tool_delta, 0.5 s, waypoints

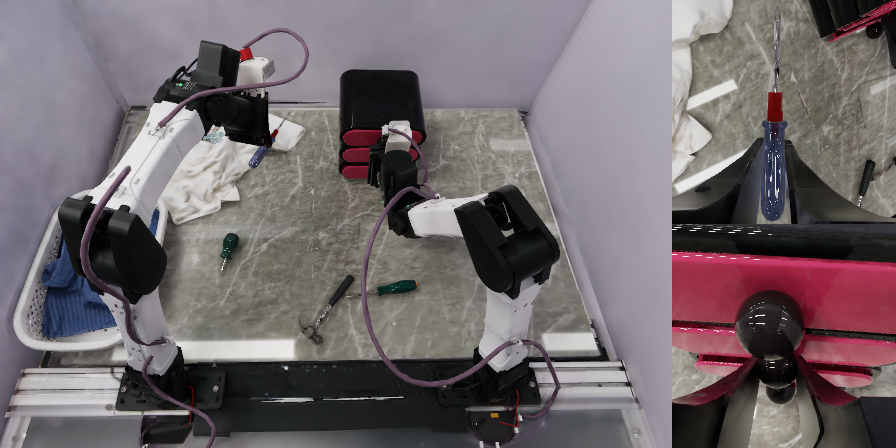R 122 763 620, -9 24 97, 100 0 9, 31. L -133 638 572, 40 74 54, 90 -21 -38, 18. Camera 860, 2 86 50, 100 -2 0

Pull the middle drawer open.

R479495419500500500469 L504583458488499515482
